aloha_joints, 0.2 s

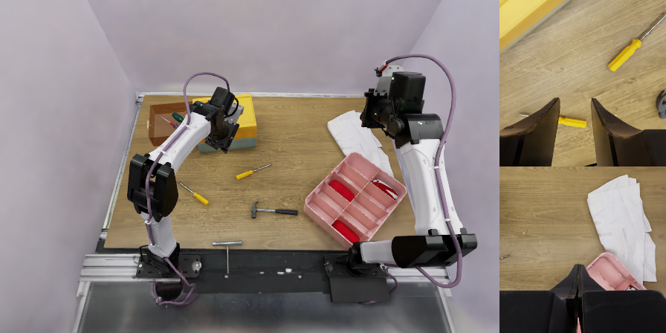R joints 2 78 93 -50 0 0, 368 -289 340, 81 3 -58, 4 -100 0, 0. L joints -24 107 96 -56 1 2, 377 138 152, 34 -16 -93, -44 -90 -1, 31. Camera -156 50 961, 49 -1 -87, 0 -100 1
[-0.417, 1.876, 1.672, -0.975, 0.010, 0.030, 0.36, 0.035, 1.364, 1.626, -0.874, 0.002, -0.007, 0.00]

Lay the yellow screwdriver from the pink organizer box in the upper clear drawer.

[-0.516, 1.943, 1.624, -0.880, 0.115, 0.311, 0.36, 0.035, 1.364, 1.626, -0.874, 0.002, -0.007, 0.00]
